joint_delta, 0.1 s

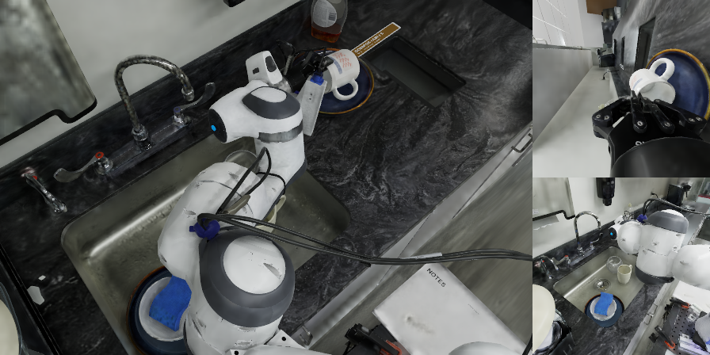R joints 37 78 -73 -99 -24 156 19, 671 -392 124, 12 -97 -21, -2 21 -98, 6. Camera 173 177 855, 40 -31 -86, -62 -79 0

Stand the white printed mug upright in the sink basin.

R510487493485497503487494
